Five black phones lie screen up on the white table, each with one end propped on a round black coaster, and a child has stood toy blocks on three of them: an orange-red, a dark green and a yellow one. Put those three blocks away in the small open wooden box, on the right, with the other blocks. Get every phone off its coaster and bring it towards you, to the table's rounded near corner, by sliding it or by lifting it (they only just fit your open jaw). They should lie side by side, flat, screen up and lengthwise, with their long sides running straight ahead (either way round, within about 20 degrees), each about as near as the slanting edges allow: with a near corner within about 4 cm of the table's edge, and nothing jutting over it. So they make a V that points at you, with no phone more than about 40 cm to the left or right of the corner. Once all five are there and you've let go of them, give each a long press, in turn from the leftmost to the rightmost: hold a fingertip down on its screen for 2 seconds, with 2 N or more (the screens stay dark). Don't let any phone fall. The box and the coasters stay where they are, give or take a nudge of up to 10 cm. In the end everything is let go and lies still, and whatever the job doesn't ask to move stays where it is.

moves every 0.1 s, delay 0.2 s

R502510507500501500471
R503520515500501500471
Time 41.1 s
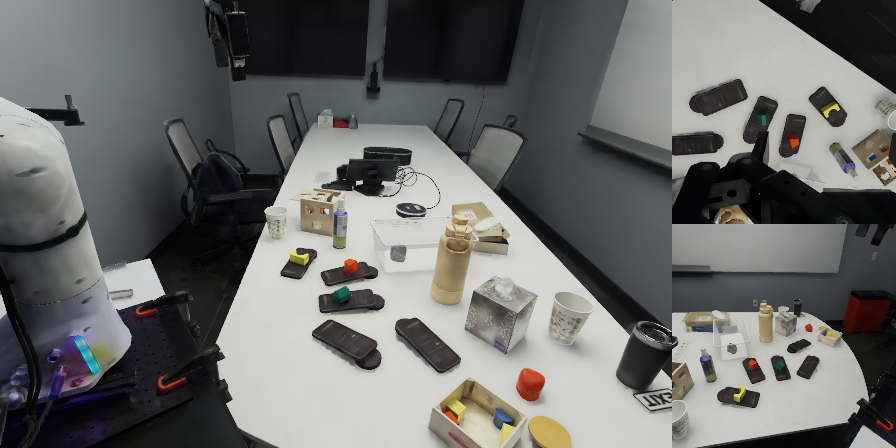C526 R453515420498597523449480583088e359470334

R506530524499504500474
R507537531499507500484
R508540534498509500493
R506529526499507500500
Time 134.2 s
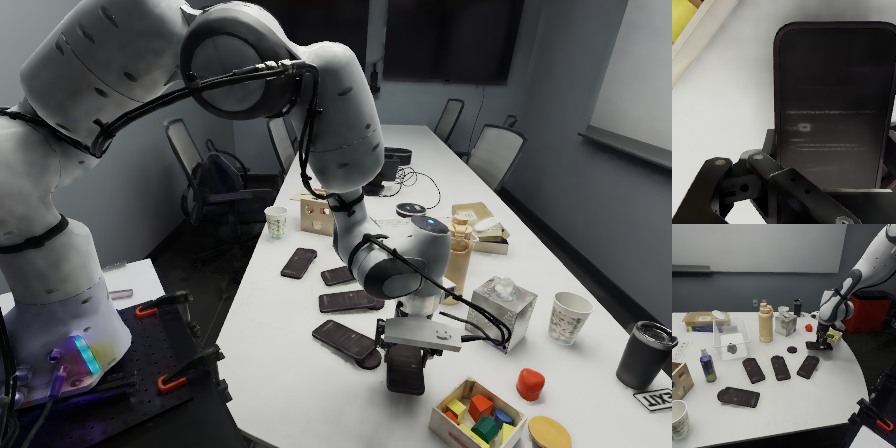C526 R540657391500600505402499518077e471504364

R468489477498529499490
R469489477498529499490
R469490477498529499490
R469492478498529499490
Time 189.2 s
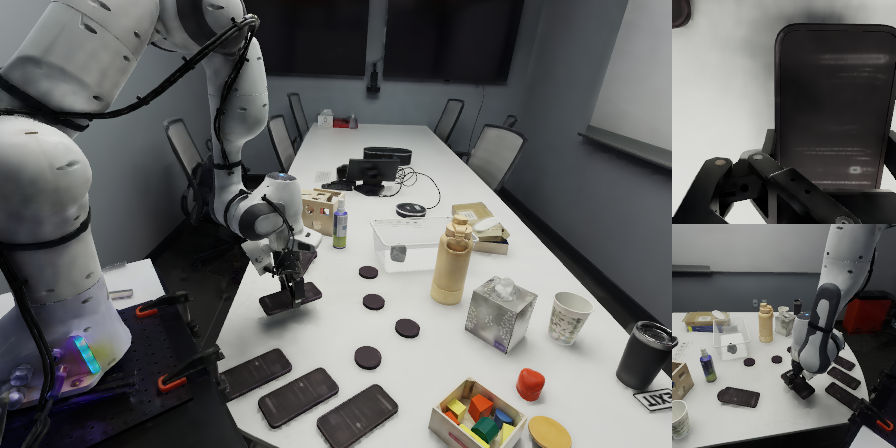C526 R474656444504600500451502587078e439491414

R476494469501494502490
R481494476501495502490
R481498475501495502490
R481501476501495501490
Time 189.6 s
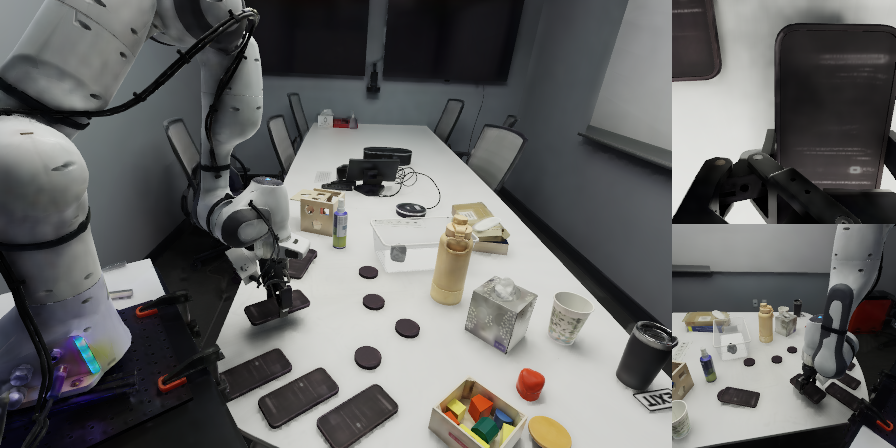C526 R465656434502600499447502585078e440488412

R484503478501496501490
R488511483501497501490
R493517490501497501490
R498519496
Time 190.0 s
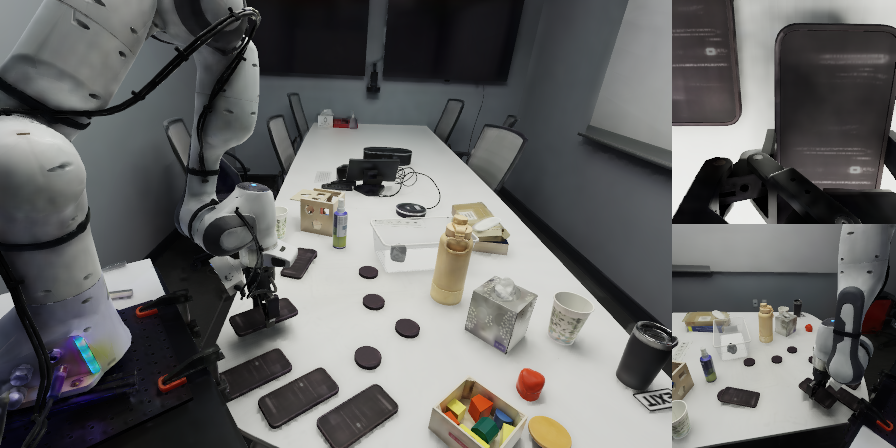C526 R458656425501600499445502583078e441488411

R501522500
R504522503
R506521505
R509520507
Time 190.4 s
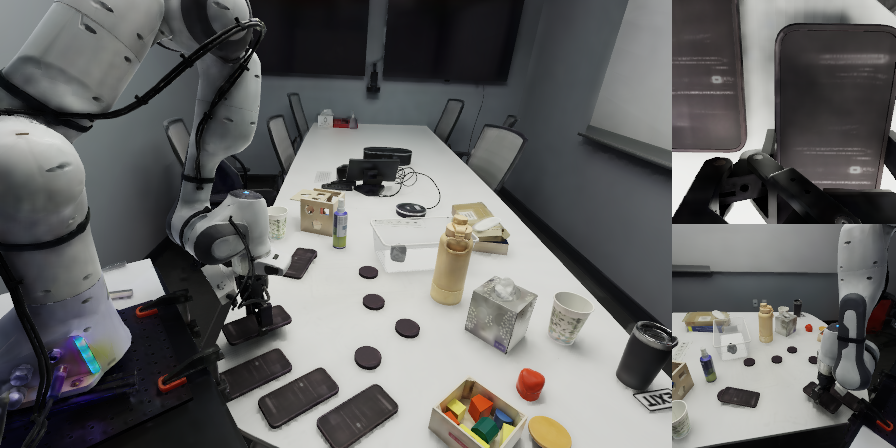C526 R455660422501600498444502583078e443491412

R509516508
R509515508
R509515508
R509515508
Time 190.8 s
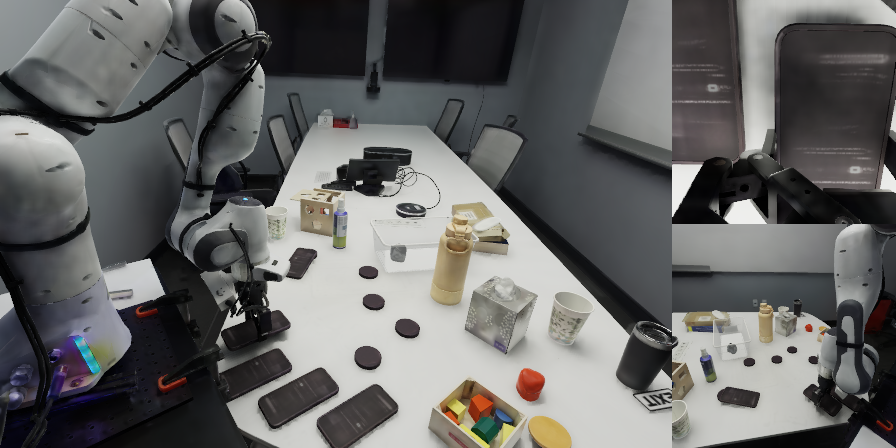C526 R454663421501600498444502583078e444495413

R509516508
R508514508
R508512507
R508510507
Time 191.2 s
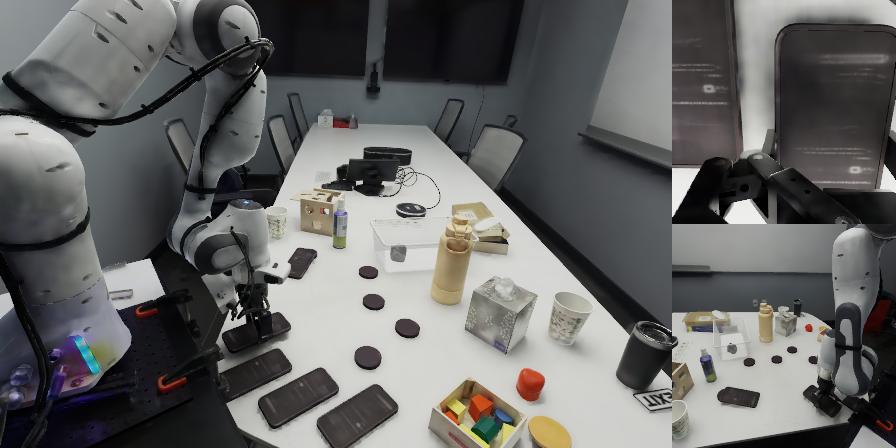C526 R455665421501600498444502583078e445497414

R508509507
R508508507
R508507507
R507507506
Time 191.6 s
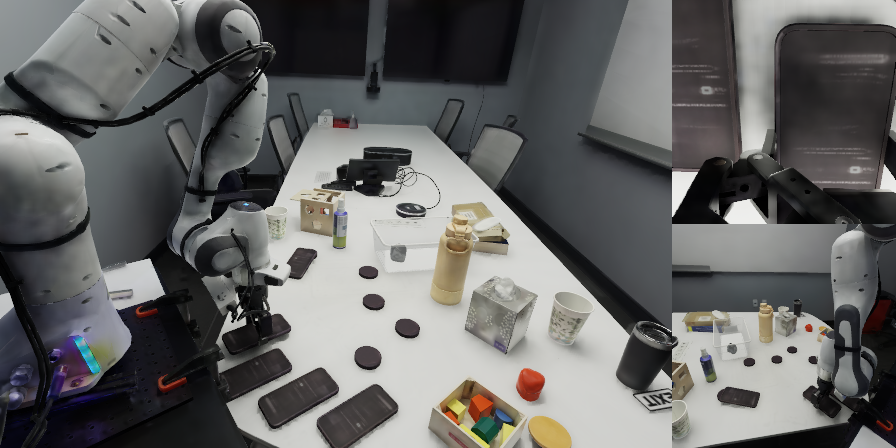C526 R455666421501600498444502583078e446498415

R505505504
R502504502
hold
hold
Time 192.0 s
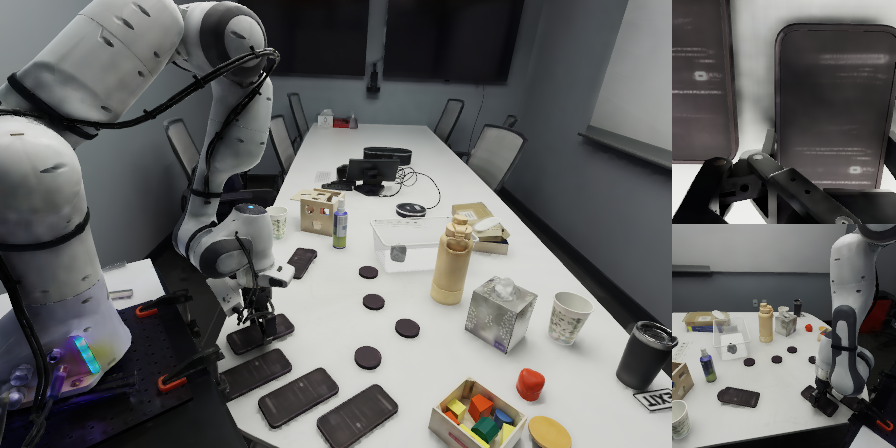C526 R457667423501600500443501582078e448499414

R498498500
R499498500
R500498499
R500498499
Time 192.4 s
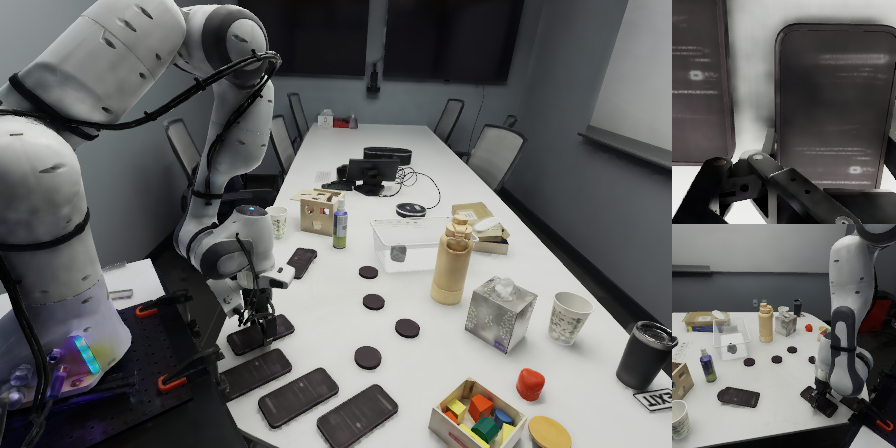C526 R457668423500600500443500582078e448500414

R500498499
R500498499
R500498499
R500498499
R500498499
R500498499
R500498499
R500498499
R500498499
R500498499
R500497499500500500514
R500496499500500500511
R499496499500500500511
R499497499500500500506
R499491499
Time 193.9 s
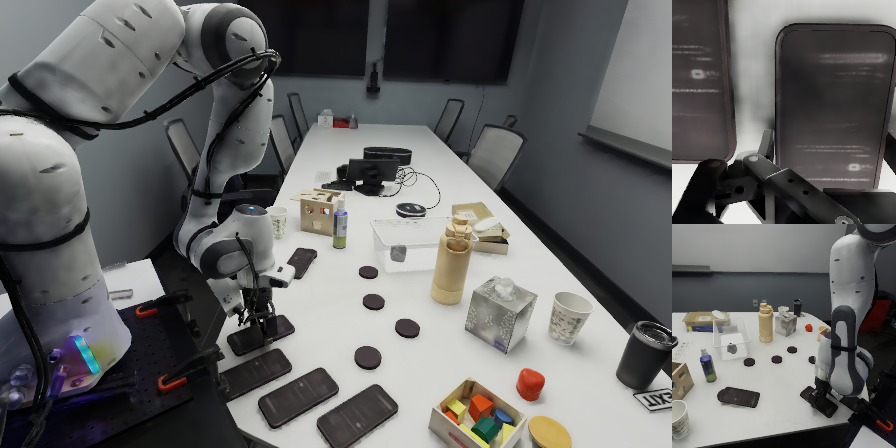C526 R457668423501600500443500582085e448500414

R499486499
R499475500
R499466501
R500464510499498501500
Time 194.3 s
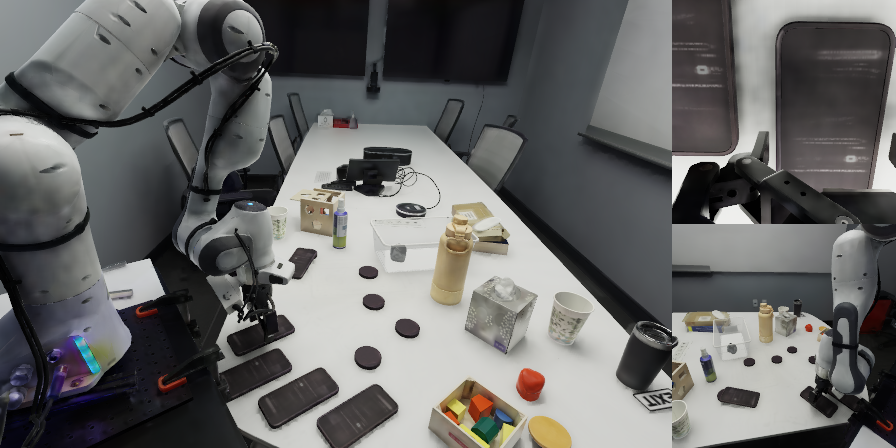C526 R457666423501600500443500582088e447498413

R501464518499496501500
R503472530499493501500
R504479537499491500500
R506487539499490500500
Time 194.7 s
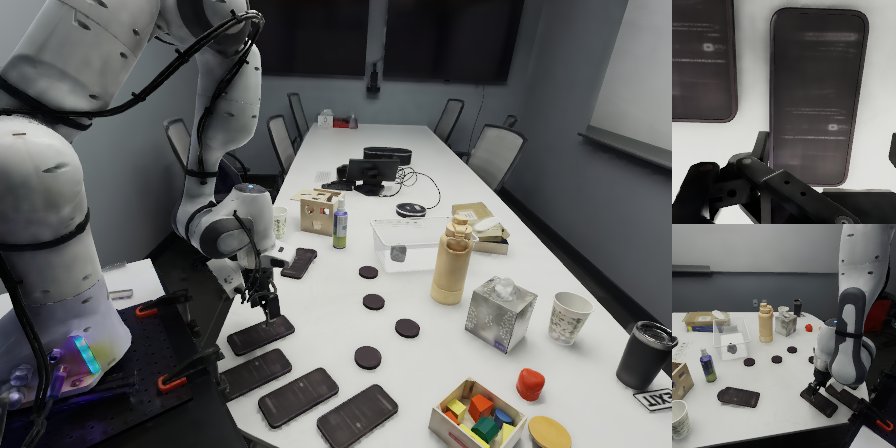C526 R458655428502600501441500581088e441488410

R509495543499489500500
R512501546499488500500
R514505548500488500500
R513507536499490500500
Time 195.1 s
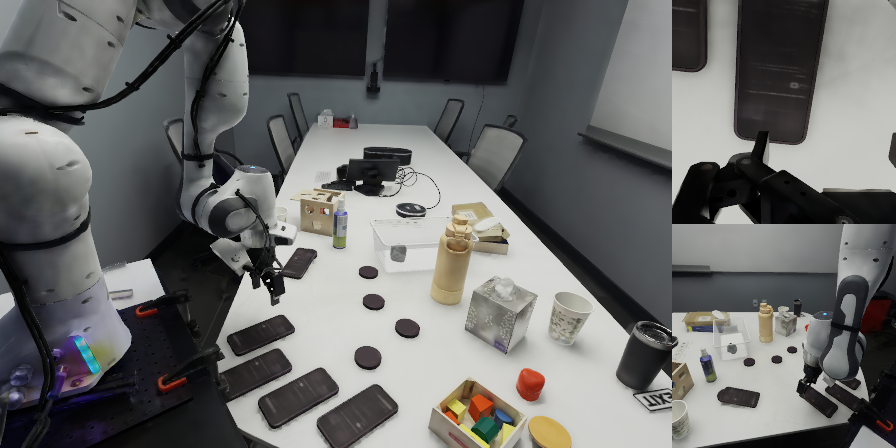C526 R459649439503600503433500575088e434483410

R513510536499490500500
R513513538499490500500
R514514545499488500500
R512515536499491501500
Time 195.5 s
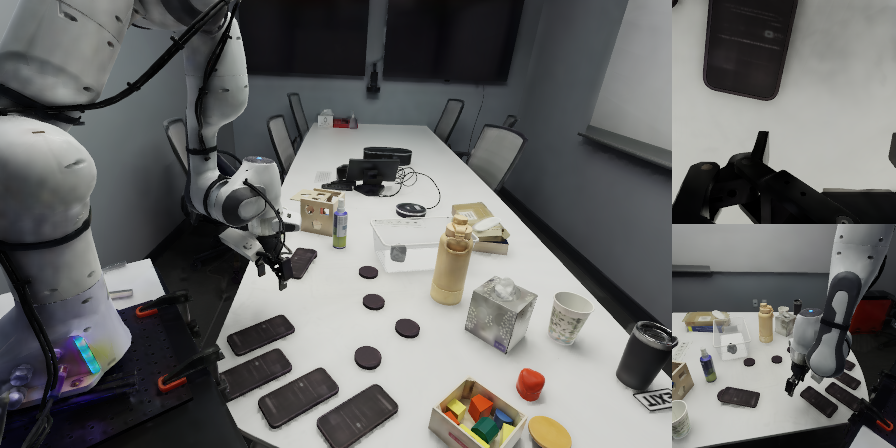C526 R461647451504600504426500568088e432483412

R512516538499490501500
R513517541499490500500
R513516547499488500500
R510517539499491501500
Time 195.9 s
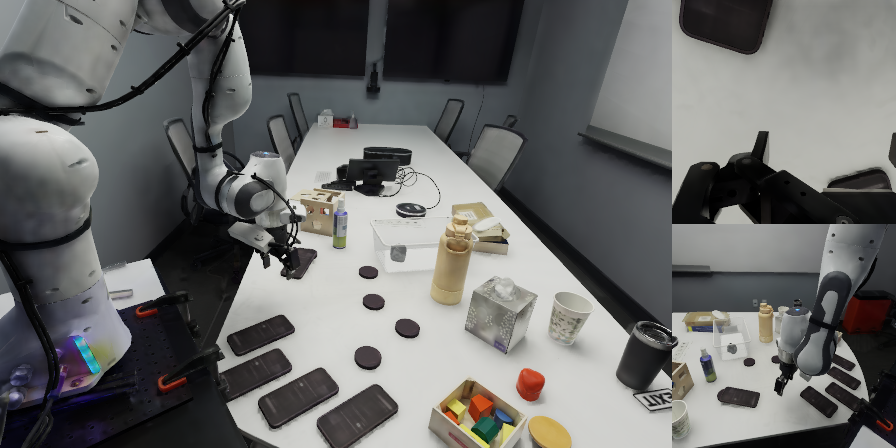C526 R464646462505600506420500561088e431485415

R510517541499490501500
R510517543499489501500
R512517549499488501500
R509517540499491501500
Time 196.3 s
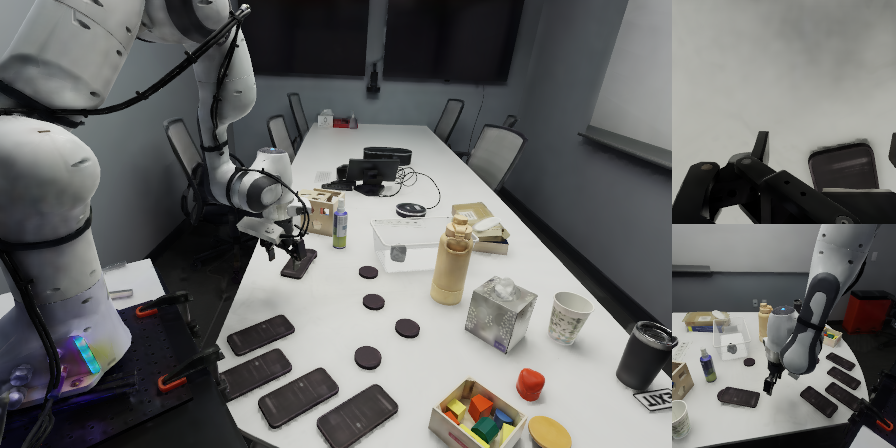C526 R467646473505600507415501553088e431488418

R509518542500491501500
R510519544500490501500
R511519549500488501500
R509519540500491501500
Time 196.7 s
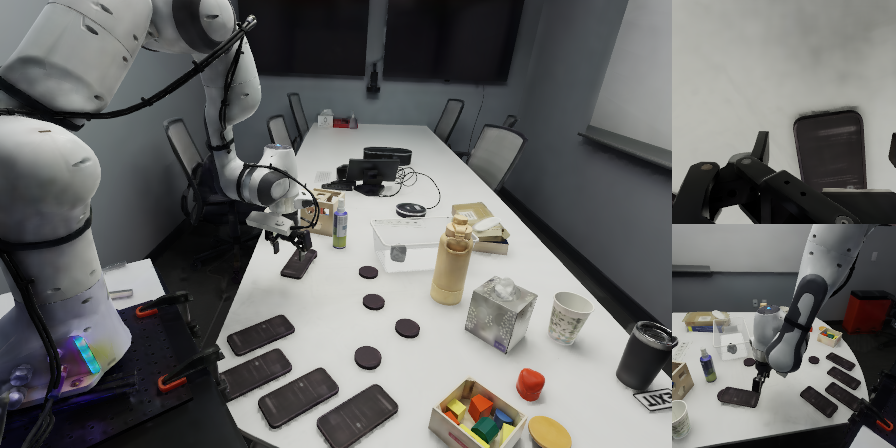C526 R469646485505600508410501545088e432492420

R510522542500491501500
R509525541500491501500
R509526541499491501500
R507524532499494502500
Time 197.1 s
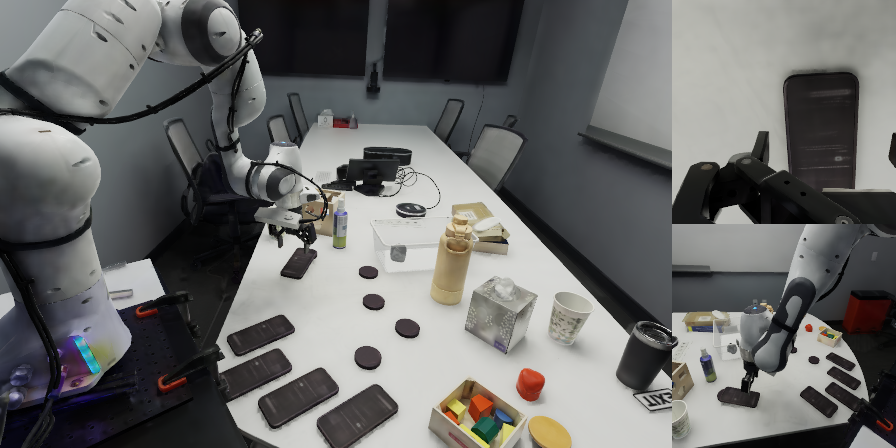C526 R471647496505599509407502536088e433497423

R506529525499496502500
R505531520499498502500
R504533517
R503530514
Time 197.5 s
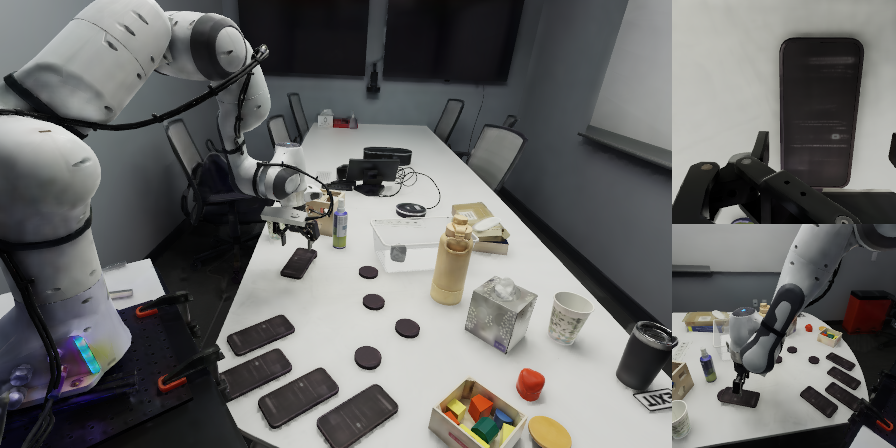C526 R473649504505599510405502531088e434503426

R502529511
R501527508
R501526506
R501525505
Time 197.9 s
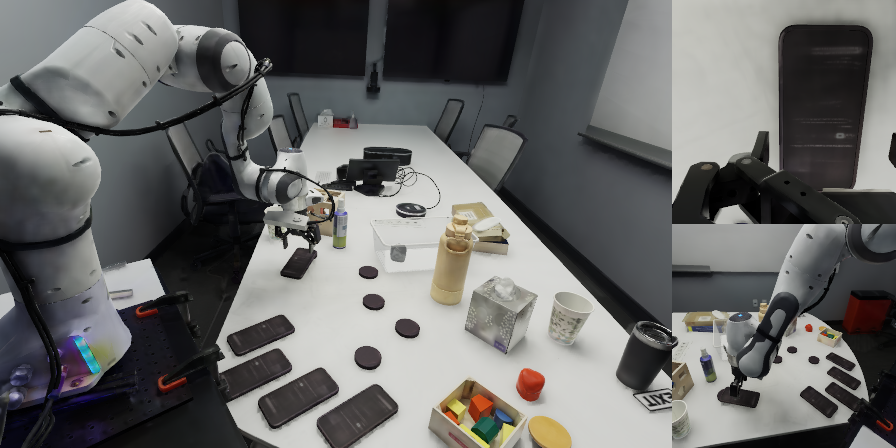C526 R474653506505599510405502531088e435507428

R501525505
R500525505
R500522505
R500520505
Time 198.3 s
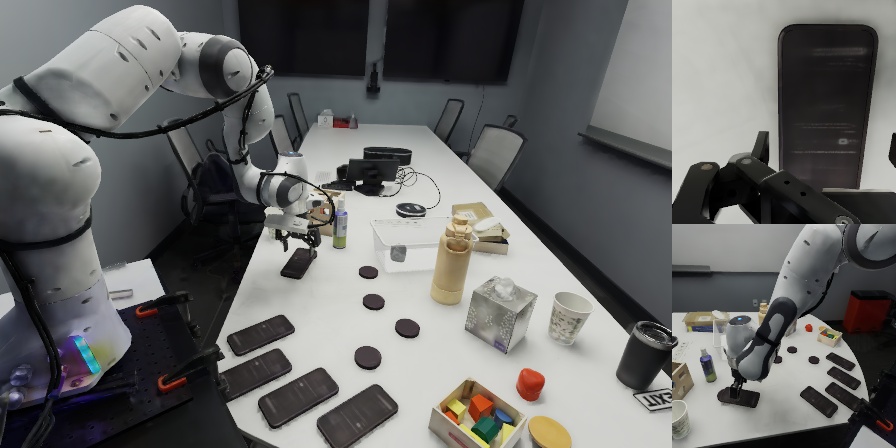C526 R474657507505599509405501531088e436510429

R501517505
R501516504
R501515504
R500515503
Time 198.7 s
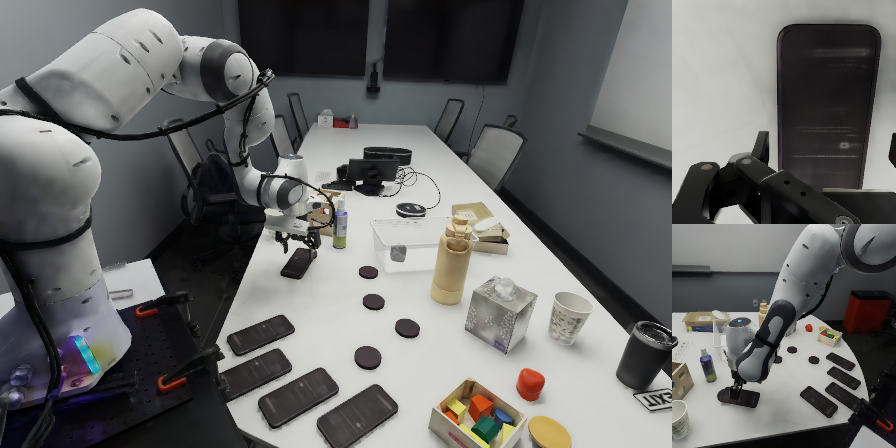C526 R474658507505599509405501531088e436512429

R500514503
R500510503
R501505502
R501501501
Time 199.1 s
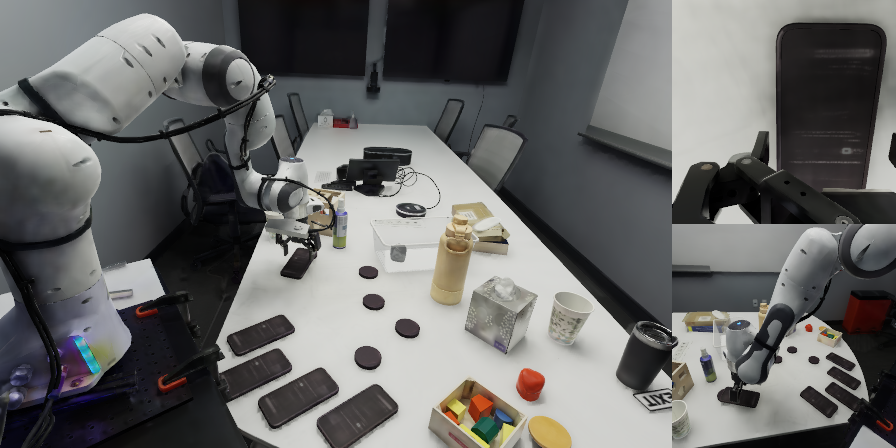C526 R474661507504600509405501530088e436514430

R501498500
R500497499
R499497499
R499498498
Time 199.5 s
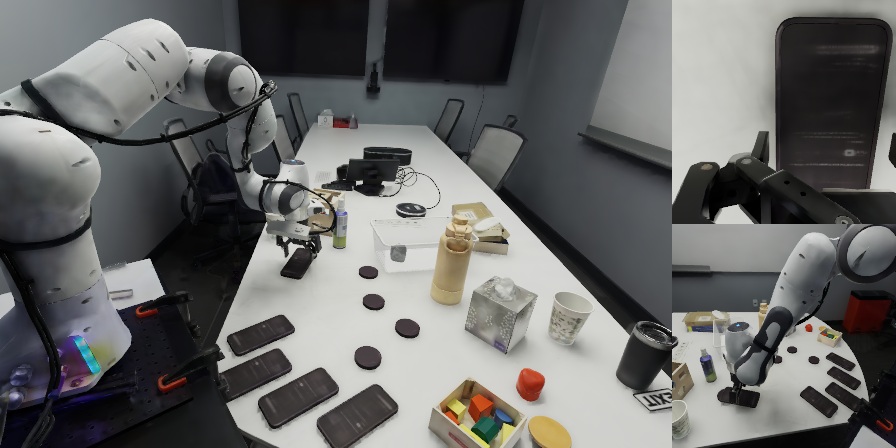C526 R474663508504600509405501530088e437516430

R499498498
R499498498
R499498498
R499498498
R499498498
R499498498
R499498498
R499498498
R499498498
R499498498
R499499498
R499499498
hold
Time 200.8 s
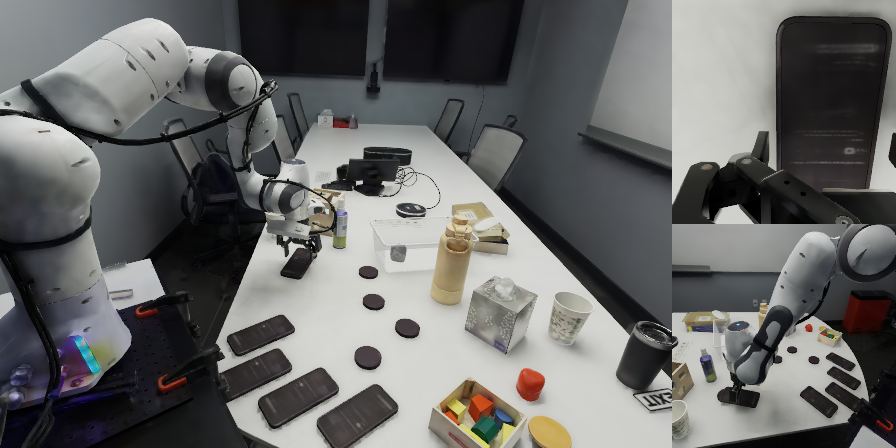C526 R474662508503600509405500530088e437515430

hold
hold
hold
hold
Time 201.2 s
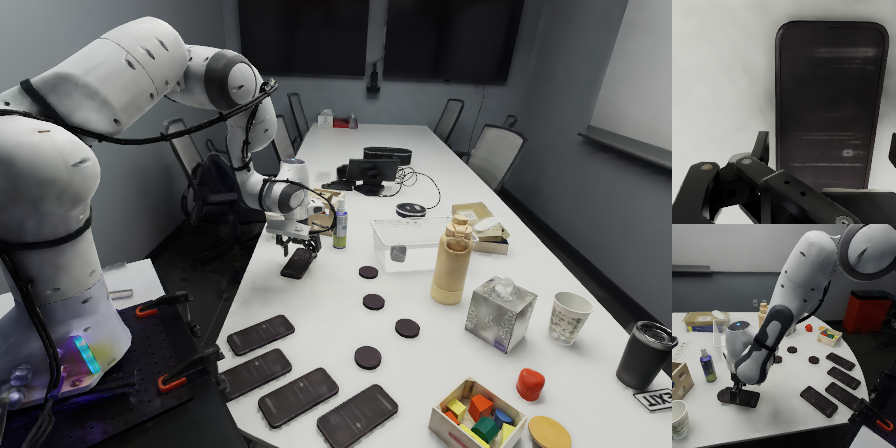C526 R474662508503600509405500530088e437515430

R501504501
R501507500
R501509500
R501511501
R502514502
R502514503
R503515503
R503515505
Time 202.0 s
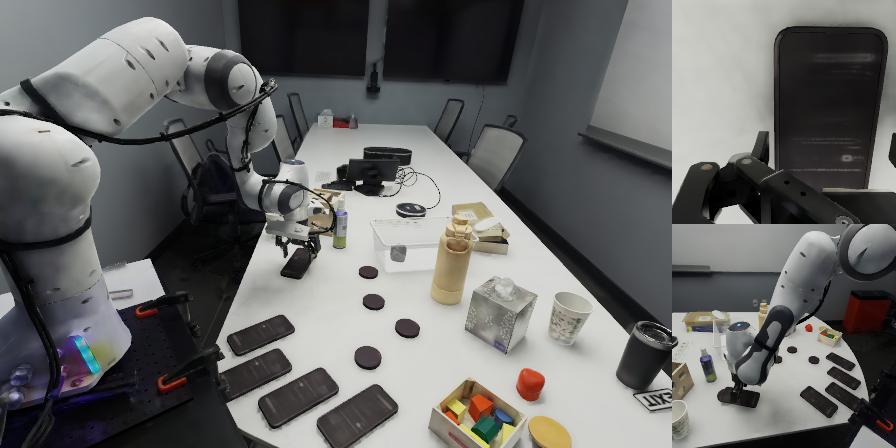C526 R473663507503600508405500530088e437515430

R504513506
R505511507
R505510508
R505509508503500499500
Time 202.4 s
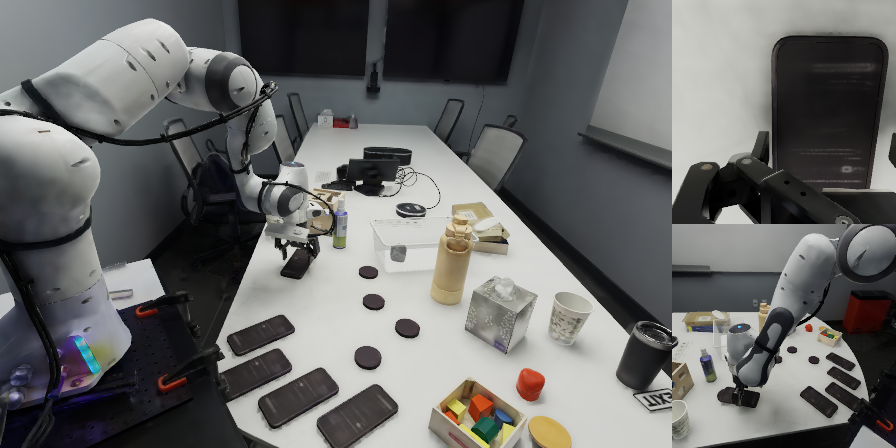C526 R473664506502600507405500530088e437516430

R505509508
R504508506
R503505504
R502502503
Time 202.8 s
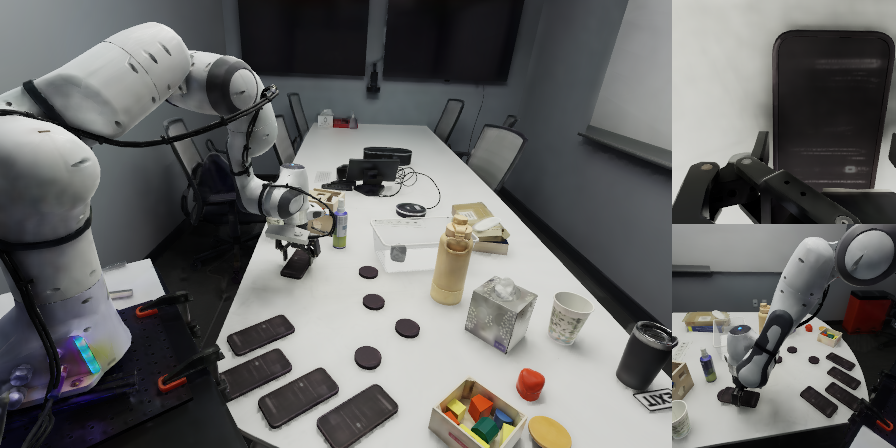C526 R473666507503600509405500530088e437518430

R501499502
R500497501
R499497500
R498498499
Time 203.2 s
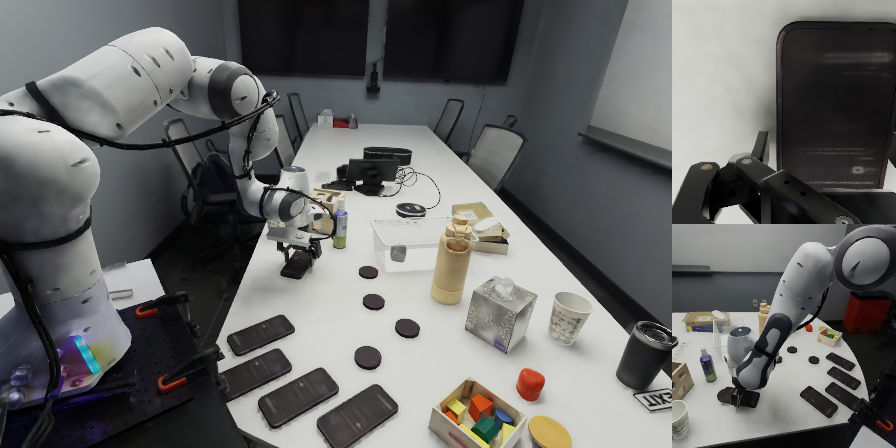C526 R474667508503599510405500530088e438520430

R498498498
R498498498
R498498498
R498499498
R499499498
R499499498
R499499498
R499499498
R499499498
R499499498
R499499498
R499498498
R499498499
R499498499
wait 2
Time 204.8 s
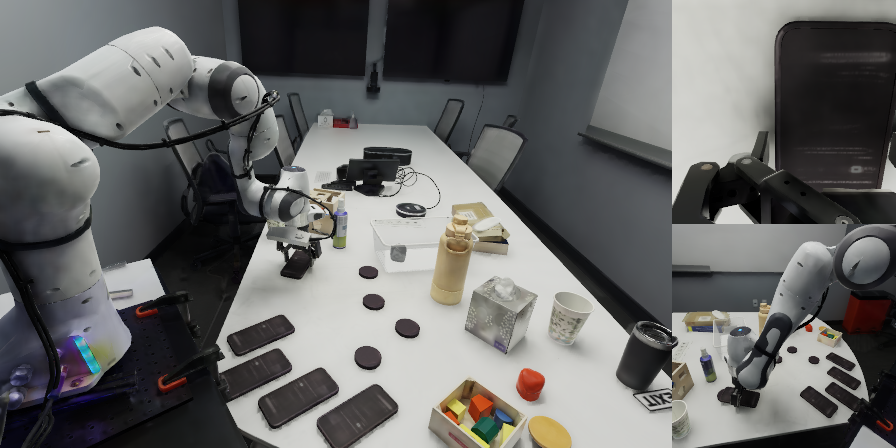C526 R474667508503599510405500530088e438519430

hold
R500500500500500500460
R500500500500500499460
R500500500500500499460
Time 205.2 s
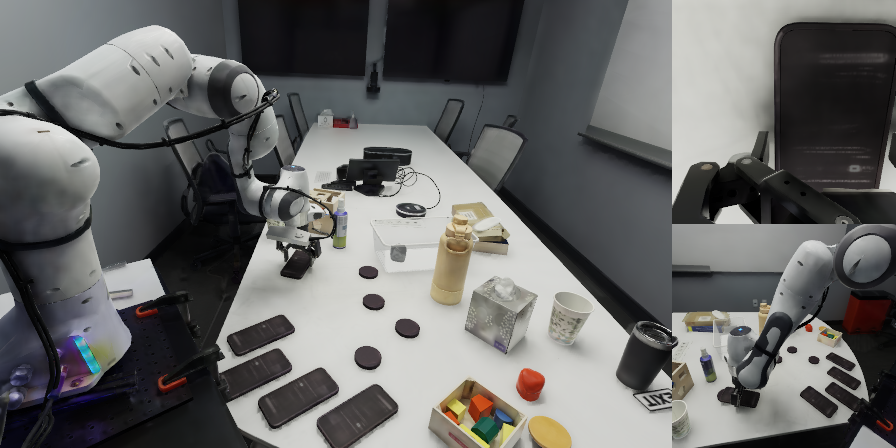C526 R474667508503599510405500530088e438519430

R501500501500500499460
R501500501500500499460
R501500501500500499460
hold
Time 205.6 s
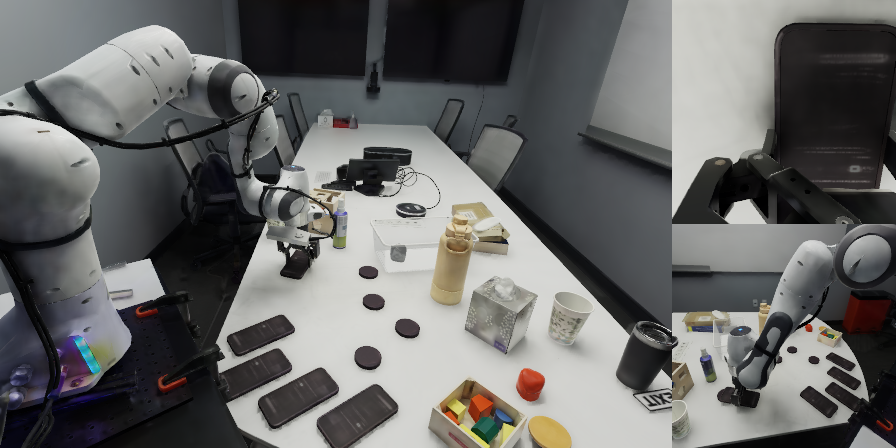C526 R474667508503599510405500530077e438519430

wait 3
R501493501
R500485501
R499475496500501500490
R498466491499502500490
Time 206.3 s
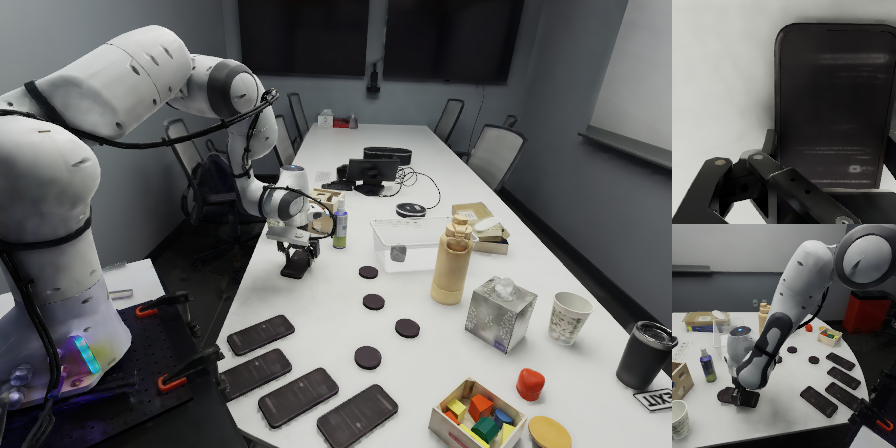C526 R474667508504599510404501530077e437519430

R494465477498508501490
R490467465497513501490
R490477468497512502490
R486484463498515502490
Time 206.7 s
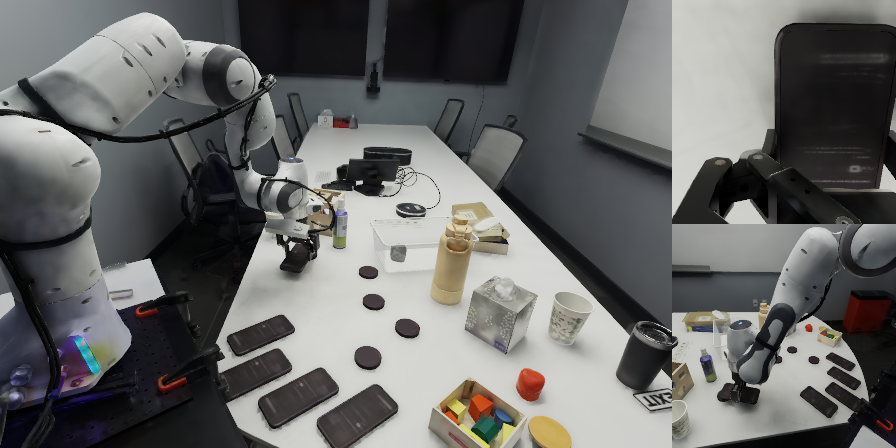C526 R474659506504599510405501531077e436512429

R484489460498517502490
R483492454498519502490
R486493465499515501490
R486492465499516501490
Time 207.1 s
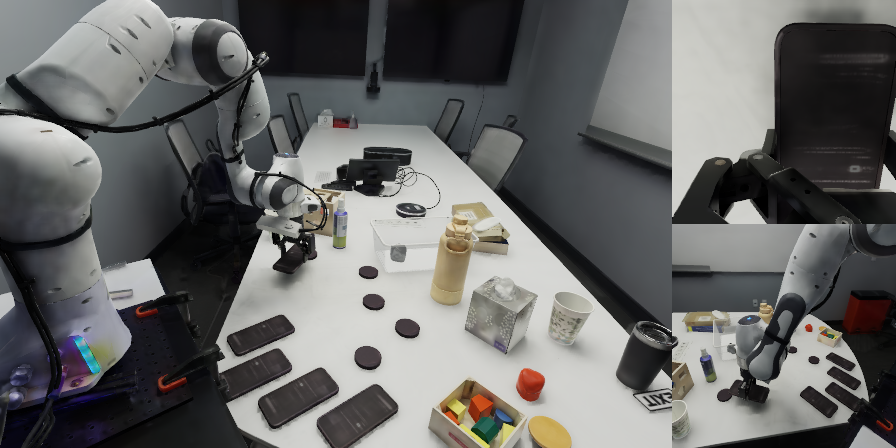C526 R471656495504600506410501543077e434504427

R485492463499517502490
R484493458499520502490
R487493467499515502490
R487493465499516502490
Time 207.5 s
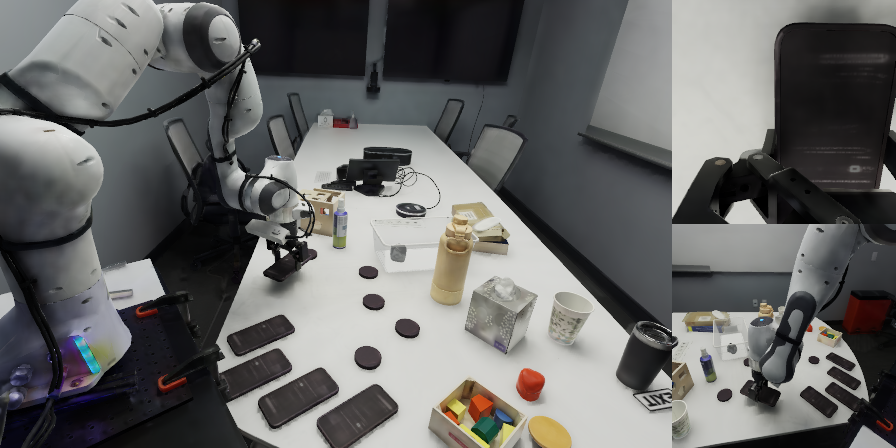C526 R467655486504600504416501554077e432499425

R486494464499517502490
R485495459499519502490
R488495469499515501490
R487498468499516501490
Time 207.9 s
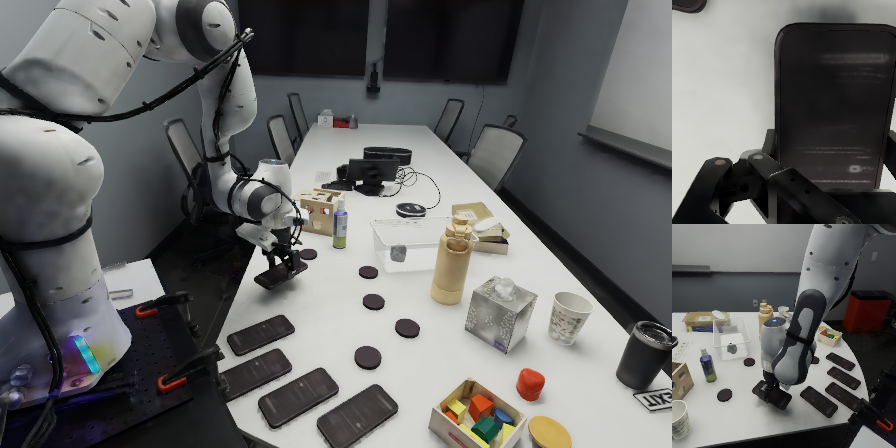C526 R463655473503600502426501567077e431495423

R487501467499517502490
R487502468500516502490
R489509474500512502490
R492513481501509501490
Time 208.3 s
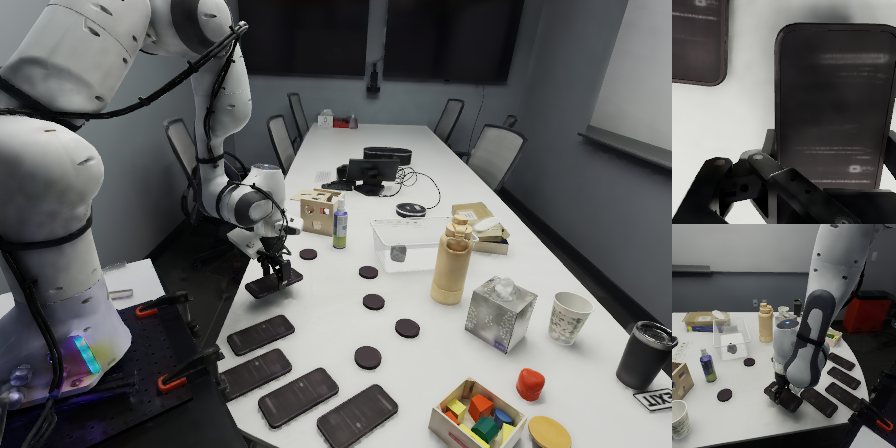C526 R459656462502600500436501577077e430492422

R495514490501506501490
R497517497501505501490
R498519503501504502490
R499520506502504502490
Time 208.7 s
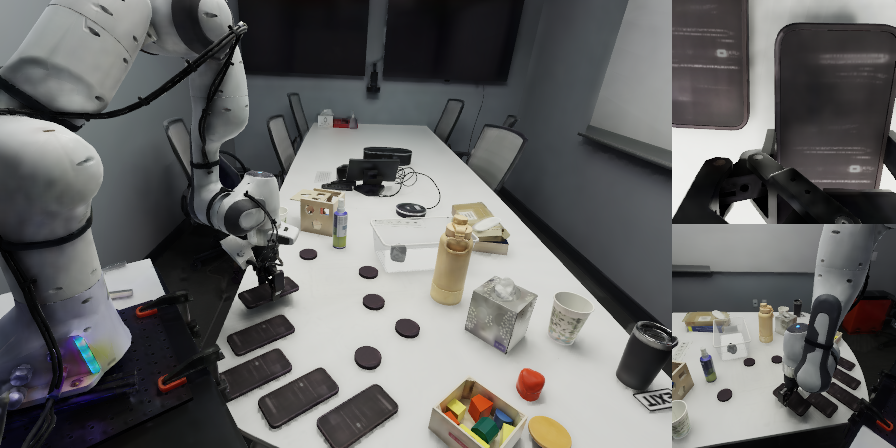C526 R457658454502600499440502580077e431492422

R500520508502504501490
R502517509502504501490
R503517510502504501490
R503516511502504501490
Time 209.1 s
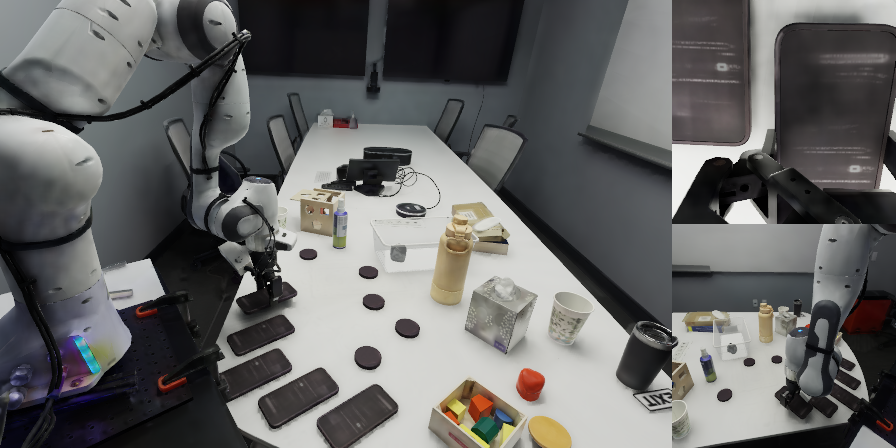C526 R456662452502600498441502580077e432495423

R503516511502504502490
R502517511501504502490
R502515511501504502490
R502513511501503501490
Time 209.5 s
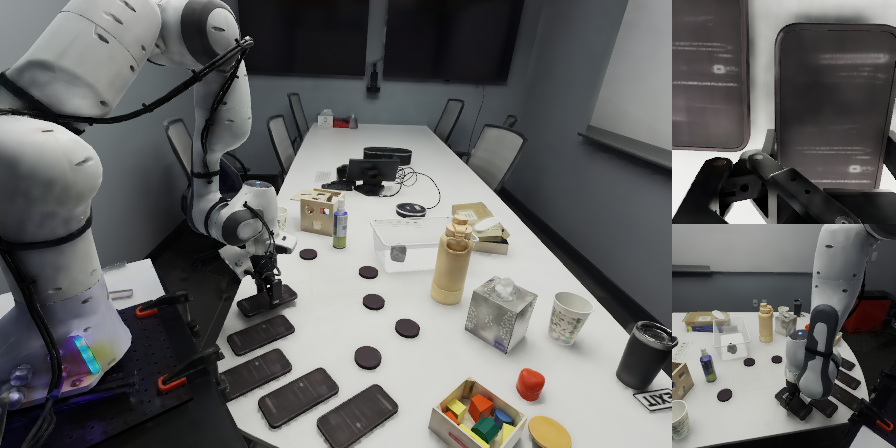C526 R456664452502600499441502581077e433497424

R502510510502503501490
R502509510502503501490
R502508510501503501490
R501508509501503502490
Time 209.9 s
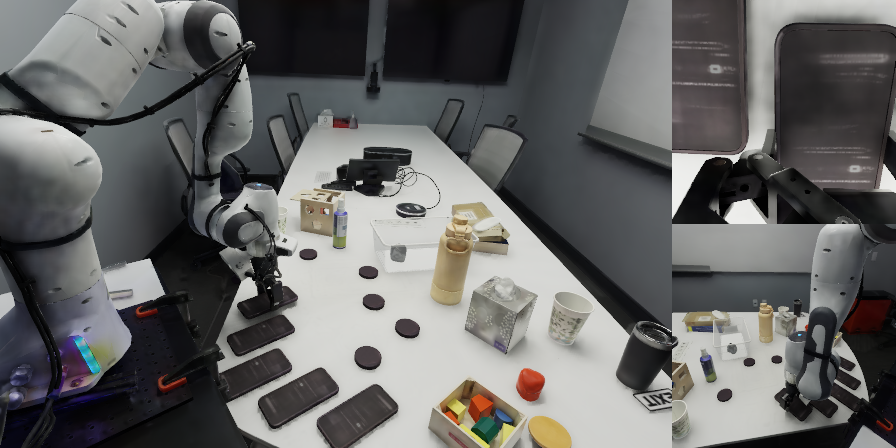C526 R456666453502600499441502581077e433498424

R501508508501503502490
R501506505
R501504502
hold
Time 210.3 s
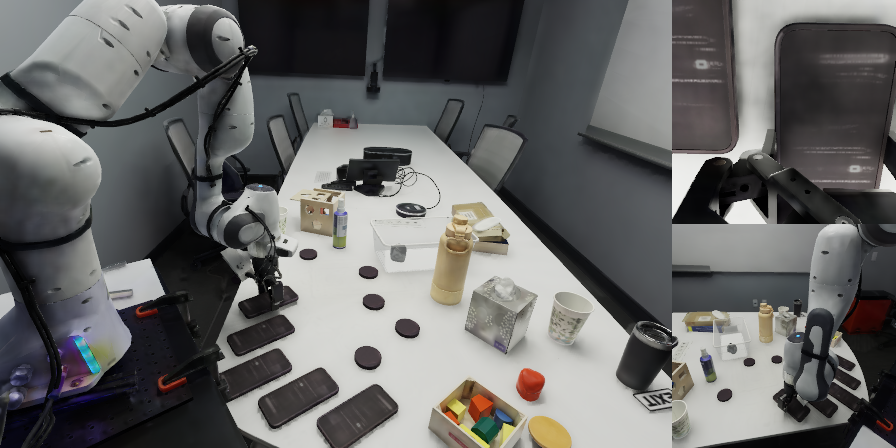C526 R457667455501600500442501582077e434500425

hold
R498498499
R498498499
R499498499
